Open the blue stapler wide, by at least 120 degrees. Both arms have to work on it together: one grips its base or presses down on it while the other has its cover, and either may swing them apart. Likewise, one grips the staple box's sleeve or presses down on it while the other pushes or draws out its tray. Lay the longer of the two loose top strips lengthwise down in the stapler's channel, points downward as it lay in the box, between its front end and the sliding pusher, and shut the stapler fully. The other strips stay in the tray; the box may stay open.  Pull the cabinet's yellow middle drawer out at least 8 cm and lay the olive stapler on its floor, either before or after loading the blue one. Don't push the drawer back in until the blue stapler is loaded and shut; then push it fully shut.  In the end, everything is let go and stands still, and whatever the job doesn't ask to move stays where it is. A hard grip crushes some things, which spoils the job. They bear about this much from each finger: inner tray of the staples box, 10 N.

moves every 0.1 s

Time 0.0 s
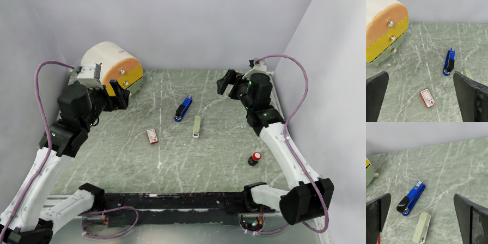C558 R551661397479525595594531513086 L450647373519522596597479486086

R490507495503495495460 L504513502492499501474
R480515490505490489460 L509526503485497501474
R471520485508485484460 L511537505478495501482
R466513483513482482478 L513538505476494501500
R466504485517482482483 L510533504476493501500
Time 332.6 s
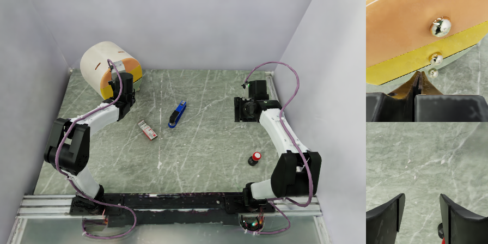C558 R573704384498583555600499506048 L437696418462533586592500540003

L510513477496502501536
L511513476495502501529
L512511476496503501500
L512510477496503501500
L511513476495502501500
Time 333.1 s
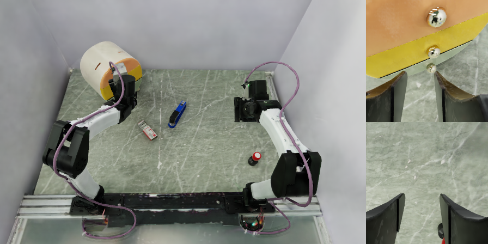C558 R573704384498583555600499506048 L439695415462532587592500540036

L510514478495502501500
L508515480494502501500
L506516481494503502500
L505516482494503502500
L505516482494503502500
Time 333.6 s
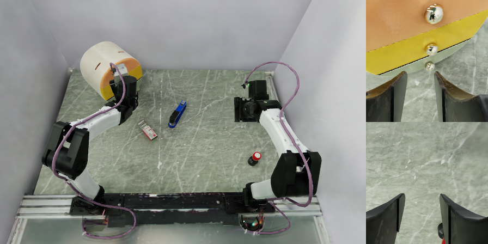C558 R573704384498583555600499506048 L440695414462532587592499540036

L505516483494503502500
L505513486495502502500
L503509491496501501500
L501505496
L499503498
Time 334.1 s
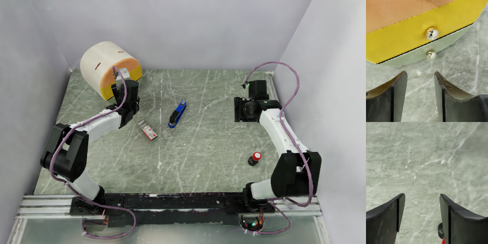C558 R573704384498583555600499506048 L442698410464536586592503538036

hold
hold
hold
hold
hold
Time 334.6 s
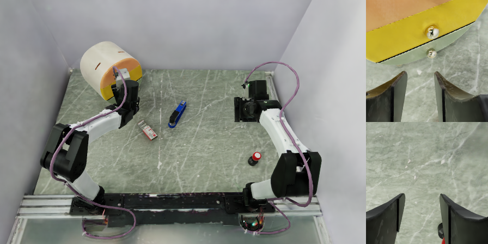C558 R573704384498583555600499506048 L442699410464536586592503538036

hold
hold
hold
hold
hold
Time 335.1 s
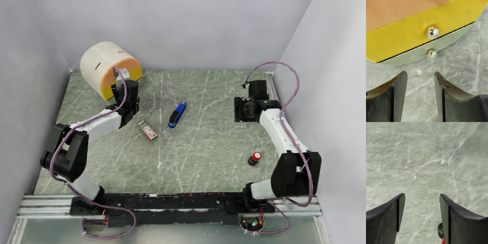C558 R573704384498583555600499506048 L442699410463536586592503538036

hold
hold
hold
hold
hold
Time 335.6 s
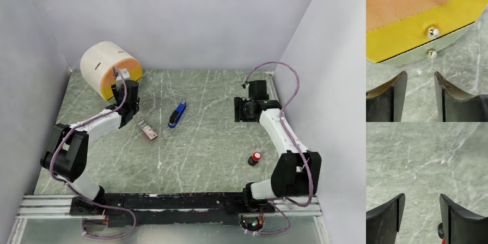C558 R573704384498583555600499506048 L442699410463536586592503538036

done
